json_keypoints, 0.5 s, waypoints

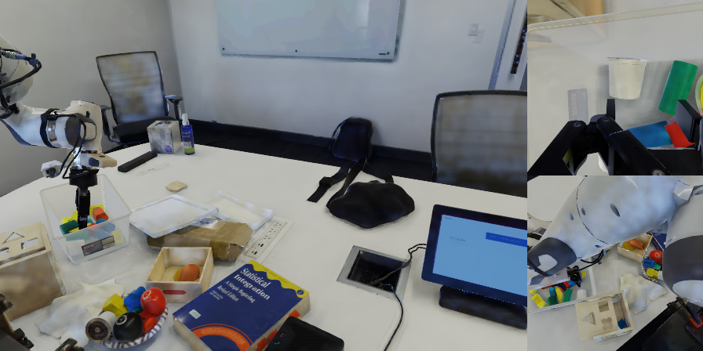R 541 337 76, -37 -6 -93, 49 83 -25, 60. Camera 38 -536 631, 79 43 -44, 46 -89 -3
{"arm": {"points": [585.4, 344.2, 187.4, 521.4, 303.6, 86.0, 561.2, 370.6, 66.0]}}

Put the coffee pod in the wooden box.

{"arm": {"points": [564.7, 338.2, 180.0, 498.8, 298.0, 79.8, 540.1, 363.4, 58.5]}}
